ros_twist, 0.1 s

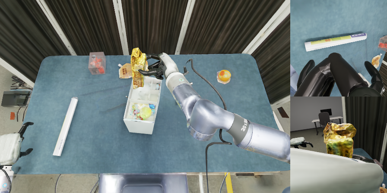R 527 1 385, 13 98 -13, 98 -15 -11, 36, tips -20 102 109, -42 133 131, -36 79 73, -54 75 74, -70 76 61. L 309 455 193, 41 -24 -88, 89 -8 44, 98, tips 25 77 129, 39 163 131, 40 84 70, 54 79 61, 67 79 52. Camera 203 -17 854, 40 1 -91, 1 -100 0

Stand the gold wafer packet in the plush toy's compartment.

right_twist: {linear: {x: 0.000, y: -0.006, z: 0.004}, angular: {x: 0.00, y: 0.00, z: 0.00}}
right_gripper: {position: 0.000}
right_thumb: {thumb_x: 0.000, thumb_y: 0.000, thumb_z: 0.000}
right_index: {index_x: 0.000, index_y: 0.000, index_z: 0.000}
right_middle: {middle_x: 0.000, middle_y: 0.000, middle_z: 0.000}
right_ring: {ring_x: 0.000, ring_y: 0.000, ring_z: 0.000}
right_little: {little_x: 0.000, little_y: 0.000, little_z: 0.000}
left_twist: {linear: {x: 0.000, y: 0.000, z: 0.000}, angular: {x: 0.00, y: 0.00, z: 0.00}}
left_gripper: {position: 0.098}
left_thumb: {thumb_x: 0.000, thumb_y: 0.000, thumb_z: 0.000}
left_index: {index_x: 0.000, index_y: 0.000, index_z: 0.000}
left_middle: {middle_x: 0.000, middle_y: 0.000, middle_z: 0.000}
left_ring: {ring_x: 0.000, ring_y: 0.000, ring_z: 0.000}
left_little: {little_x: 0.000, little_y: 0.000, little_z: 0.000}
